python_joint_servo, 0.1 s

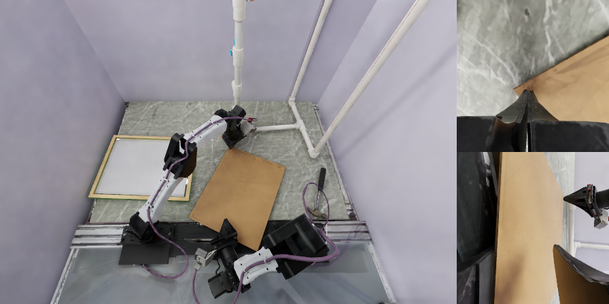R joints 117 115 53 -26 73 13, 23 4 40, 85 43 -29, 36 -10 93, 54. L joints -39 149 135 -59 7 21, 416 -36 20, 15 -28 -95, -87 -49 1, 0. Camera -123 6 855, 52 -3 -86, -2 -100 2
right.servo_j([2.035, 2.015, 0.919, -0.455, 1.281, 0.231])
right.gripper.move(0.054)
left.servo_j([-0.679, 2.597, 2.352, -1.036, 0.124, 0.359])
left.gripper.move(0.000)

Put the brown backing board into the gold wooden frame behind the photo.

right.servo_j([2.031, 2.044, 0.975, -0.550, 1.385, 0.250])
right.gripper.move(0.022)
left.servo_j([-0.679, 2.624, 2.314, -1.051, 0.117, 0.360])
